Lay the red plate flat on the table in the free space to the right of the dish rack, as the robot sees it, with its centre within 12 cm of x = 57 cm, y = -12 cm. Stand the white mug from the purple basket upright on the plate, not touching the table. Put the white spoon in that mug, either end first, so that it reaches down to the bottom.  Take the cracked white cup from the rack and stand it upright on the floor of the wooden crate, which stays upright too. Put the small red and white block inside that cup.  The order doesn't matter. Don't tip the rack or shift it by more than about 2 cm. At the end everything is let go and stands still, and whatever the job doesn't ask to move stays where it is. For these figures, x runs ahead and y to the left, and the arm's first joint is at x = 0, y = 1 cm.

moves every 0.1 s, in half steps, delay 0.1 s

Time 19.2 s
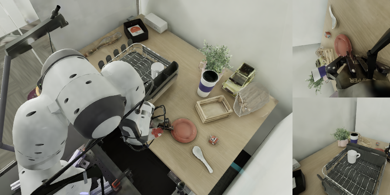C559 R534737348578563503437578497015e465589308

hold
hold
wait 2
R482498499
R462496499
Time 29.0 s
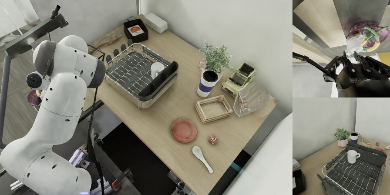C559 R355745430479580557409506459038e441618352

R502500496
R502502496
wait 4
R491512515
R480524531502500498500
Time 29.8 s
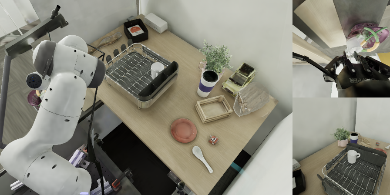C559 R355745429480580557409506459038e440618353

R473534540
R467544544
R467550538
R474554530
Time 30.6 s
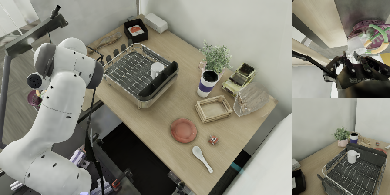C559 R354750434481579558408507460038e437624356

R485536517
R485534515
R485530513
R483528513
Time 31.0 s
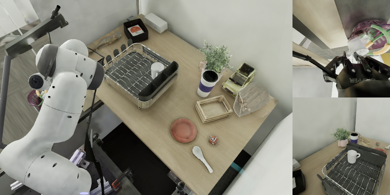C559 R354752435481579558408507461038e438626356

R485526511
R485524511
R485522511498494500462
R485522511498494500462
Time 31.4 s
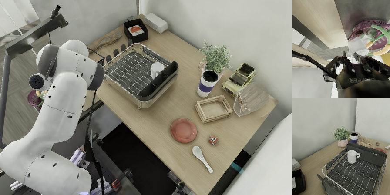C559 R354753436481579558409507460035e438627357

R485520509498496500465
R488516503498496502474
R492510501498498502483
R498502500498498502492
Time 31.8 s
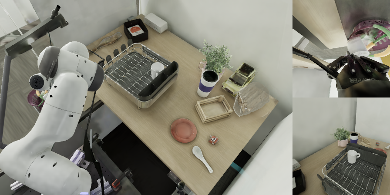C559 R352755437481579558409508459007e437630358

R502502498498500502494
R502502496498500502494
R502502494498500502494
R502502494
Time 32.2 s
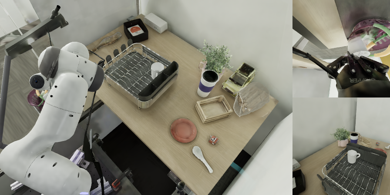C559 R352756437480579558410508458006e437630358

R502502494
R502502494
R502502494
R507476492
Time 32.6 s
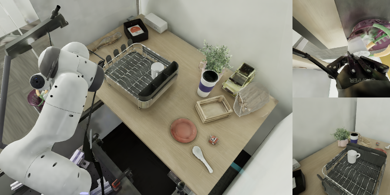C559 R351756437479579557410507458006e437630358

R511450489
R526432476
R539414465
R547410455
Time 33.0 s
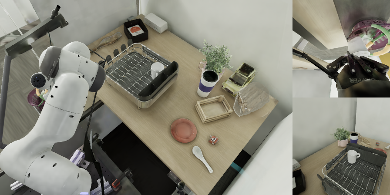C559 R353753436478580556409504458006e439627356

R552414449502500494494
R539432459502502494494
R526448470502502494494
R512460479504504496494
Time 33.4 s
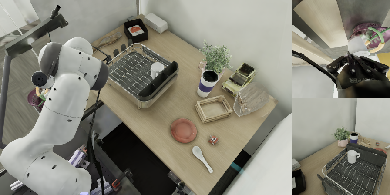C559 R359746432478580556410505457006e443621353

R503468484
R501470490
R502470494504504498494
R506472498504504496494
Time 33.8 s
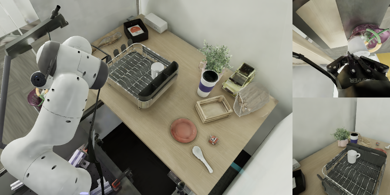C559 R359745430478580555410505457006e443618352

R508478501504502496494
R508488501
R506498500
R502504500
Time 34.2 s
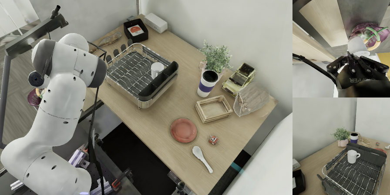C559 R360741429480579557410507458006e442614350

R500506500
R498506502
R496504502
R496504502
R496504502
R496504502
R496504502
R496504502
R496504502
R496504504
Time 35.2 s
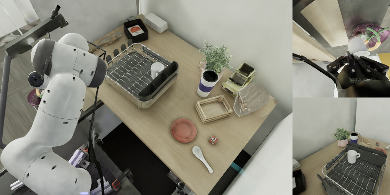C559 R360741429480580557409507458006e442614350

R498502504
R498500506
R500500506
R500500504
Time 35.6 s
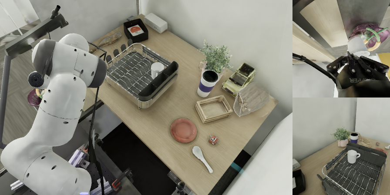C559 R360742429480580557409507458006e443615350

hold
hold
hold
R518484497498504498494
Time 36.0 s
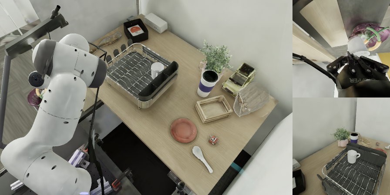C559 R360742430480580557409507458006e443615350

R538466495496508496494
R559448490495512492494
R575434483495514490494
R598410473495518488494
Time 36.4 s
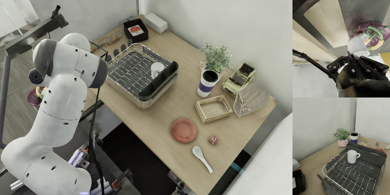C559 R364739431483581556408507462006e444612348

R617392464493522485494
R631380459491526481494
R603404459495518484494
R603404457495518484494
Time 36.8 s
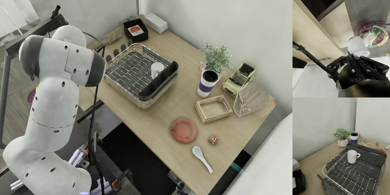C559 R380726431494584553404510474006e443598338

R610402454493522483494
R624394452491526483494
R638384453493528481494
R603410457497520484494
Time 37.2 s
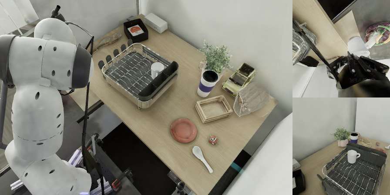C559 R392715428503587549402513483006e439587327

R603410455497520482494
R608412451493522481494
R624402452491526481494
R636400453494528477494
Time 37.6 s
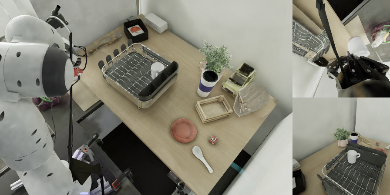C559 R408701426513589543402517494006e430577311

R638404451494528476494
R636412447494528474494
R632416445494530474494
R624424449496526478494
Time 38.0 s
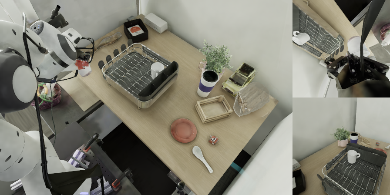C559 R426689422525590536403524505006e418572299

R614432452495522482494
R595444457497518488494
R591450458498512494494
R589452458500508498494
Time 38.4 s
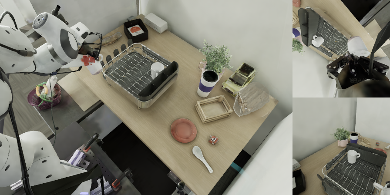C559 R440681419532589533405530512006e412572293

R585456458500506498494
R585458456500506500494
R583460456502504502494
R579462457
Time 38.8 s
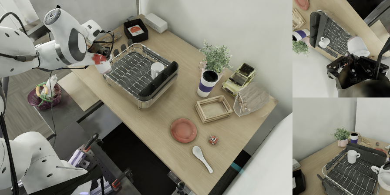C559 R453676415531590532405528514006e412571290

R581466456504502504494
R581470454504502506494
R583472454504502506494
R565476460504502504494
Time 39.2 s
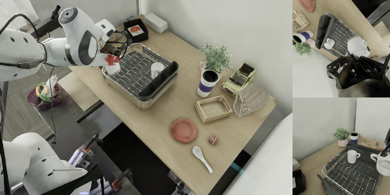C559 R466673411528590532404525514006e413571287

R563480460504500504494
R565482460506500506494
R575484457505500508494
R561486462506502506494
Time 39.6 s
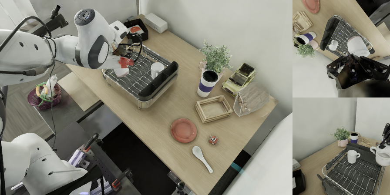C559 R479671405524591533403521513006e416570286

R563490460506502506494
R563496460506500506494
R571498459505500508494
R559500466504500506494
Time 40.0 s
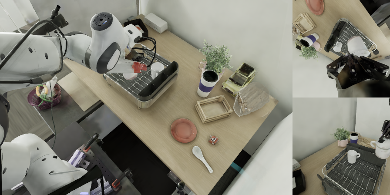C559 R490670400522591535403518513006e418570285

R561506464503502508494
R563508466503500508494
R573510463503500510494
R562506470503500508494
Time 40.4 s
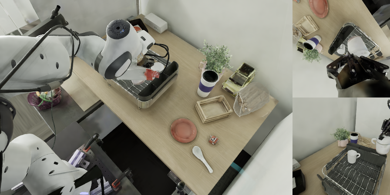C559 R500673393519591536402515513006e421570285

R564508470505500508494
R564512470507500509494
R571516465507500509494
R560512472506500506494
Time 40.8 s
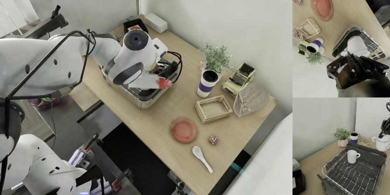C559 R508675388516591538402512513006e425570285

R560516470508500507494
R562520468508500507494
R567524465510500507494
R571530459510500507494
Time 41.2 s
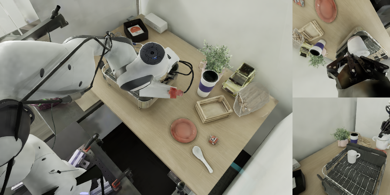C559 R518679381513590541401509513006e429571288

R573536457510500507494
R571536457510500507494
R571538455510500507494
R571540453508500507494
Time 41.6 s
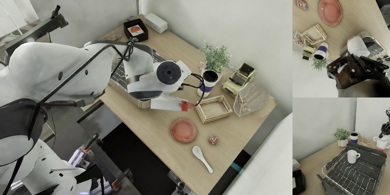C559 R527685375511589545401506513006e434572290

R571540453508500507494
R571540453510500505494
R573542453510500505494
R572542451510502505494
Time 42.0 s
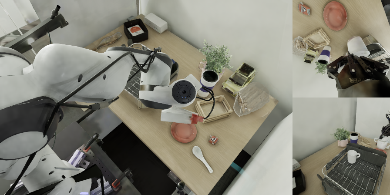C559 R536693366508587549401503512006e442574295

R574544451510502507494
R576544449510500507494
R576544451510500507494
R569538457508500505494
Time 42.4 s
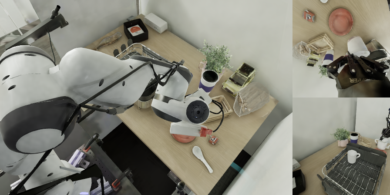C559 R545701358505585553401499511006e449577298

R563534462508502505494
R552526470508502503494
R546520475506502502494
R540518479506502502494
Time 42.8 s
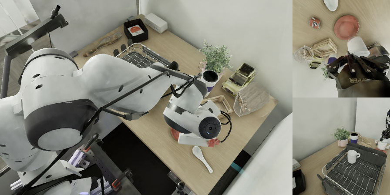C559 R551706353504584555401498511006e456581300

R537516481506502504494
R535522480506502504494
R534528478506502502494
R529538484
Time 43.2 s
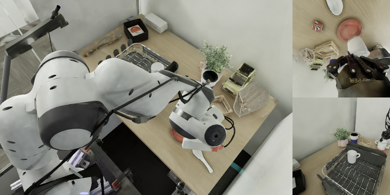C559 R555710350503583556401497511006e461584302

R523544490
R516534497
R514530501
R514522501
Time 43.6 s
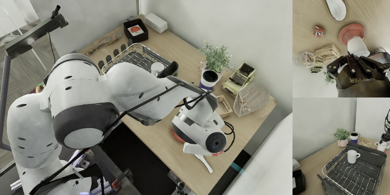C559 R556717349503582557401496510006e465587303

R514520499
R516516497
R516512495
R516510495
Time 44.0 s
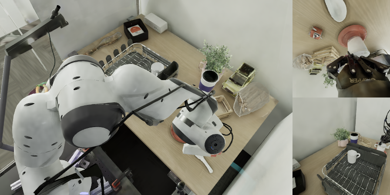C559 R556721349502582557401496510006e467589304

R516510495
R514512495
R514510495
R516506495
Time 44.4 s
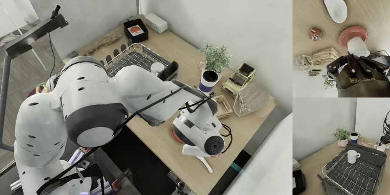C559 R556724349502582557401495509006e469590305

R516500495
R516498495
R515498493
R515498493
R513498493
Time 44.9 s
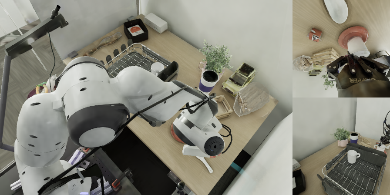C559 R557724349502582558401495510006e469591305

R510500495
R506500498
hold
hold
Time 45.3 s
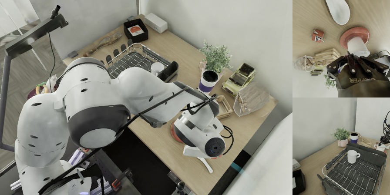C559 R558724348503582558401496511006e470591305

hold
hold
hold
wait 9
R498500500500500500518
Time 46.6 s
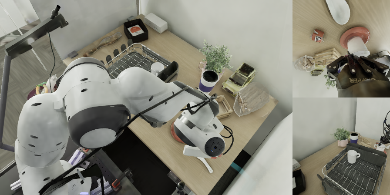C559 R558724349503582558401496512006e470591305

R498500500500500500518
R498500500500500500517
R498500500500500500508
hold
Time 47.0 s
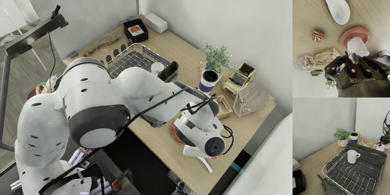C559 R558724349503582558401496512024e470591304

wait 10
R497478486
R498454470498500502500
R501444458498506504510
R503440450495512508510
R501448452495522514507
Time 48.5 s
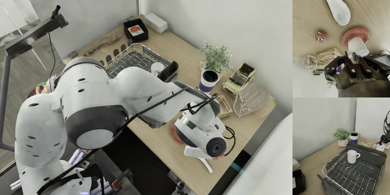C559 R560721346505582557401496514030e469590304

R499460456495532520500
R501472460494538524500
R503482460492542524500
R507486458492544524500
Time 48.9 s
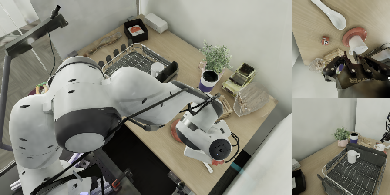C559 R563716340508584554407486534033e466587302

R509486459490546523500
R511486459490546523500
R513484459490546523500
R513486459490546523500
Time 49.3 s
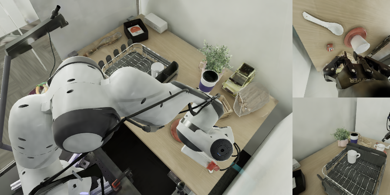C559 R565716336510586550418479554033e466587301

R515488457490546523500
R517490455490546523500
R519494453490546523500
R521498451490546523500
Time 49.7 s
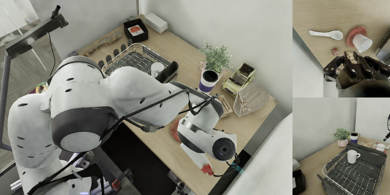C559 R567716330511589544437472573033e466587302

R524504450490546523500
R523510452488546523500
R523516452488546523500
R521518459488546523500
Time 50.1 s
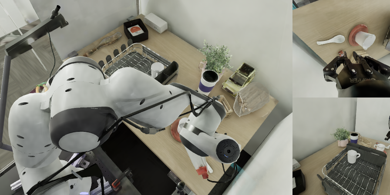C559 R569716324511591539461468586033e466587302

R518516465488546523500e514520531
R516516467486546523500e512520533
R514514471486546523500
R512514471488546523500
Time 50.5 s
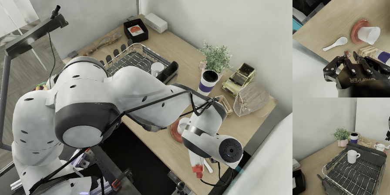C559 R570718319511594532491469595033e467589305

R512514469488548523500
R510514467490548525500
R510514467490546525500
R508516467490546527500
